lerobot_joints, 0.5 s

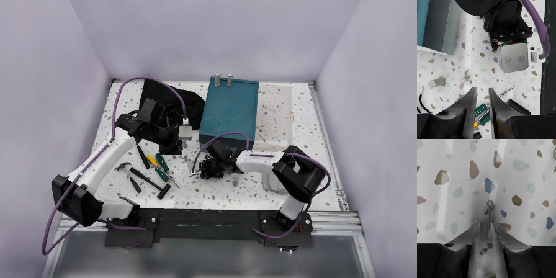R joints 52 97 49 -11 -23 -44, 187 6 19, -1 60 -80, 98 18 12, 17. L joints -26 75 70 -59 39 52, 217 106 202, 3 -71 -70, -100 -4 0, 14. Camera -184 -15 979, 50 2 -87, 2 -100 -1
{"right_j1.pos": 52.2, "right_j2.pos": 97.3, "right_j3.pos": 48.7, "right_j4.pos": -10.8, "right_j5.pos": -22.5, "right_j6.pos": -44.4, "right_grip.pos": 20, "left_j1.pos": -26.0, "left_j2.pos": 75.4, "left_j3.pos": 70.0, "left_j4.pos": -58.6, "left_j5.pos": 38.6, "left_j6.pos": 52.4, "left_grip.pos": 16}

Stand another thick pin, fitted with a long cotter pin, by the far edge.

{"right_j1.pos": 54.7, "right_j2.pos": 80.0, "right_j3.pos": 39.4, "right_j4.pos": -9.8, "right_j5.pos": -16.1, "right_j6.pos": -29.9, "right_grip.pos": 40, "left_j1.pos": -26.5, "left_j2.pos": 75.2, "left_j3.pos": 69.4, "left_j4.pos": -57.7, "left_j5.pos": 38.4, "left_j6.pos": 51.8, "left_grip.pos": 15}
